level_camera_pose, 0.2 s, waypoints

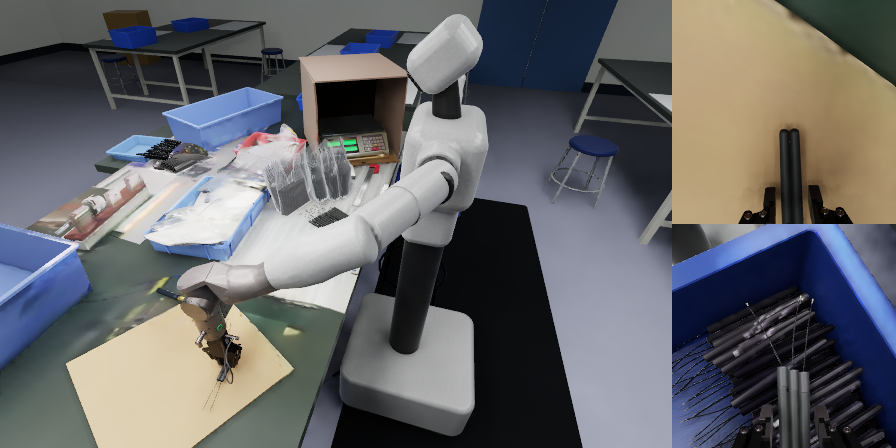R 368 912 1403, -36 85 -40, -74 0 68, 34. L -266 801 491, 2 100 5, 98 0 -20, 26. Camera 818, 0 61 80, 100 0 0
R592728601464585460426500568034 L433700373502600505598500480026

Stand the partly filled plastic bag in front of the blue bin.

R592724601464584460426500568037 L433697373502600505598500480030
